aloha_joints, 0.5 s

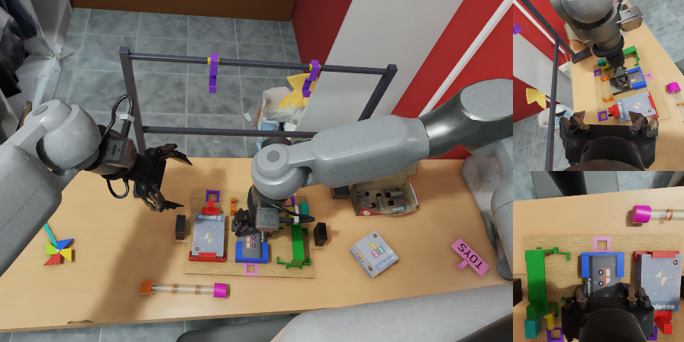R joints 30 78 -83 98 -1 -6 -69, 369 64 23, 3 0 -100, 15 99 1, 63. L joints 146 11 -110 -106 -27 -6 59, 426 217 191, 14 -63 -76, -88 26 -38, 87. Camera 15 232 873, 53 -20 -83, -16 -98 14
[2.556, 0.195, -1.918, -1.858, -0.465, -0.113, 1.032, 0.98, 0.519, 1.356, -1.448, 1.704, -0.012, -0.112, -1.196, 0.70]

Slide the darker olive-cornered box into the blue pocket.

[2.556, 0.195, -1.918, -1.858, -0.465, -0.113, 1.032, 0.99, 0.520, 1.361, -1.451, 1.706, -0.009, -0.113, -1.198, 0.87]
